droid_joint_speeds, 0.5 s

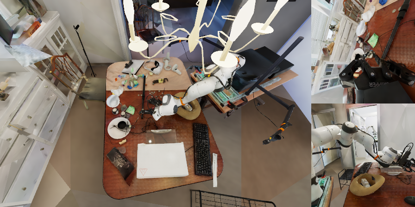R joints 39 74 -51 -79 -31 169 -17, 849 -4 141, 65 -54 -53, -66 -7 -75, 44. Camera 991 578 1195, -24 -49 -84, -90 43 0

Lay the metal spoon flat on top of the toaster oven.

[0.01, 0.05, 0.00, 0.10, 0.02, -0.08, 0.03, 0.96]
